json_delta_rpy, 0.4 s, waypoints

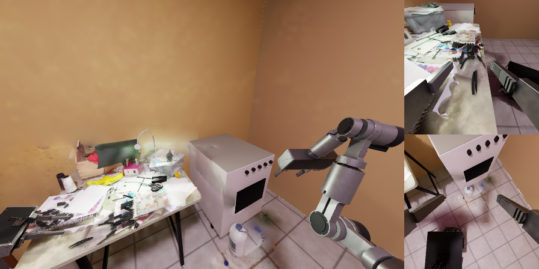R 597 -381 274, 50 0 -87, -1 -100 -1, 92. L 497 555 124, 44 -75 -50, -86 -50 0, 64. Base. Head 0 21. Camera 132 -1 640, 94 -1 -35, -1 -100 -1

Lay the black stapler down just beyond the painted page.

{"right": {"position": {"x": -0.3, "y": 0.8, "z": -0.2}, "rotation": {"roll": 0.3, "pitch": -0.2, "yaw": -0.1}}, "left": {"rotation": {"roll": 0.2, "pitch": -0.3, "yaw": -0.4}, "grip": 0.67}, "base": {"forward": 18.3, "left": 5.7, "turn_left": -2.2}}
